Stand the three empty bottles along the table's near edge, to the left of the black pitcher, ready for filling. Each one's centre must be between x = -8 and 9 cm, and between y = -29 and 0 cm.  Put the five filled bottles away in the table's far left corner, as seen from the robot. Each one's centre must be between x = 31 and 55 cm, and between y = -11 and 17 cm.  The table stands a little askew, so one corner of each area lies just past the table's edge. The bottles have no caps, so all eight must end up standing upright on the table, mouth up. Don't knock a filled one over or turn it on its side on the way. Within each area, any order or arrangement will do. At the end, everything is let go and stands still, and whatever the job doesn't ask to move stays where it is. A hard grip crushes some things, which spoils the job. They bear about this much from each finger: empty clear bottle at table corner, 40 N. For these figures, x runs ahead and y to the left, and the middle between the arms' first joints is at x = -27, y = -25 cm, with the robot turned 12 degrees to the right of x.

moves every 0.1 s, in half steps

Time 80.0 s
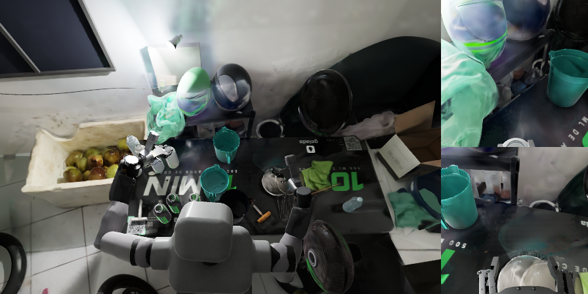C561 R582801390483558579598499522070e570794268 L433805420547558567581501442036e389772295

L478504498
L502506496
L500506498
L500504498
L500504498
L500504498
L500504498
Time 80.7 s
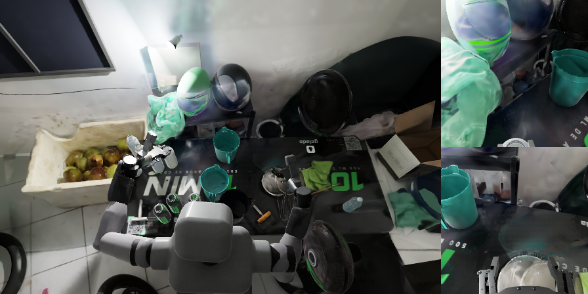C561 R582801390483558579598499522070e570794268 L432806420547557567581500442036e389771294

hold
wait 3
L498512500
L498524500
L500532500
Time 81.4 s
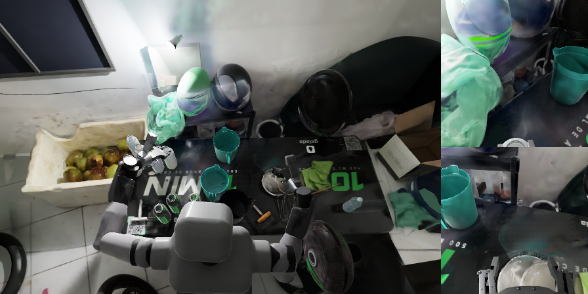C561 R582801390483558579598499522070e570794268 L431809420547558567581500442036e389772294

L504522500
L502516500
L500514500
L500512500500500500521
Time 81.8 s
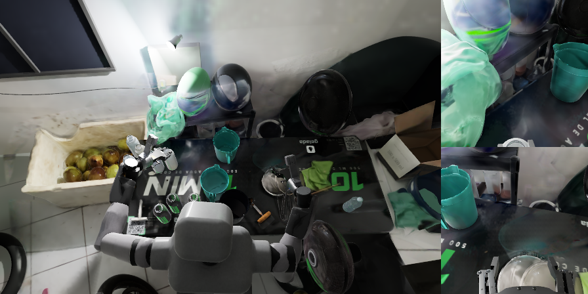C561 R582801390483558579598499522070e570794268 L431812419547558567581500442037e390772294

L502504500500500500521
L502502500500500500517
L500506498
L500508498
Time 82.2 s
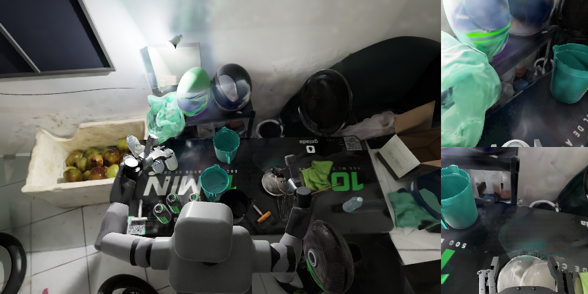C561 R582801390483558579598499522070e570794268 L432811420548557567581501442055e390772294

L500508498
L498508498
L495496494498500500515
L495482490498500500515
L493472489500500500509
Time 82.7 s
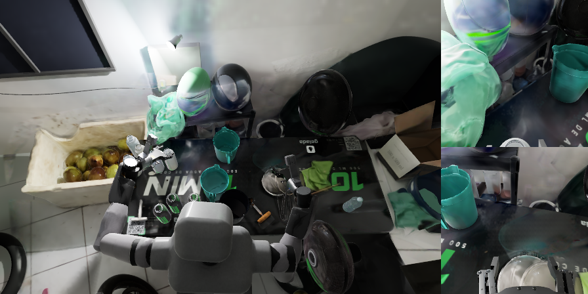C561 R582801390483558579598499522070e570794268 L431810419548557567581500442069e389772293

L491472489
L491476489
L491476489
L491476487
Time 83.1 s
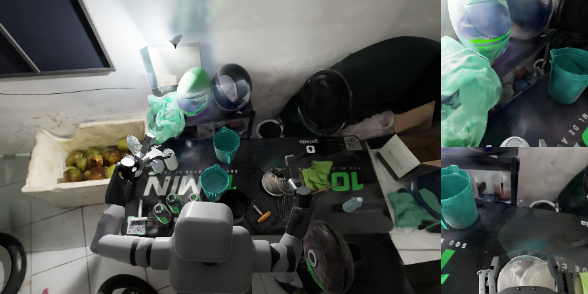C561 R582801390483558579598499522070e570794268 L430804417547557567581500442069e387770291

L489476487
L489476487
L491474485
L491474485
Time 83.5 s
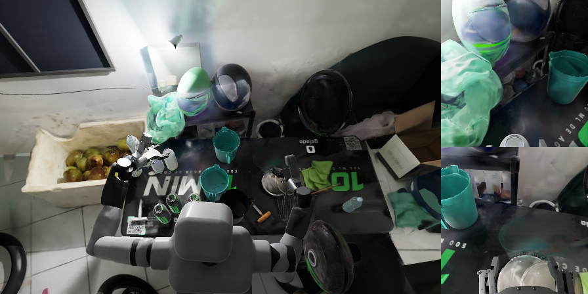C561 R582801390483558579598499522070e570794268 L428799414547557567582500442069e384768289

L491476485
L489476485
L493486491
L498496496
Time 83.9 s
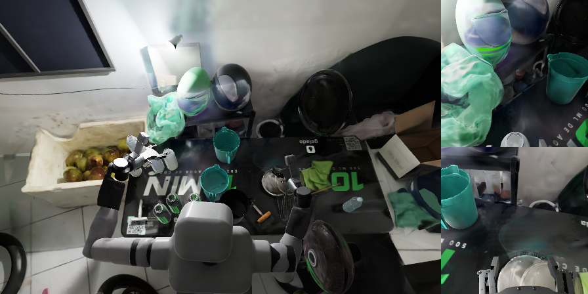C561 R582801390483558579598499522070e570794268 L426796412547557567582500442069e383766287

hold
hold
hold
hold
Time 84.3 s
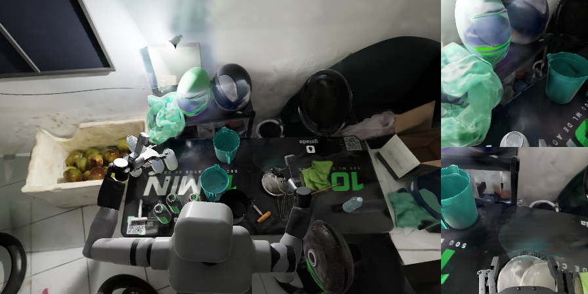C561 R582801390483558579598499522070e570794268 L426796412547557567581500442069e383766287

hold
hold
hold
hold
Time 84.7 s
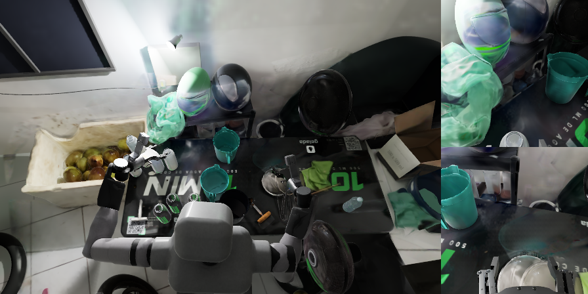C561 R582801390483558579598499522070e570794268 L426796412547557567581500442069e383766287

hold
hold
hold
hold
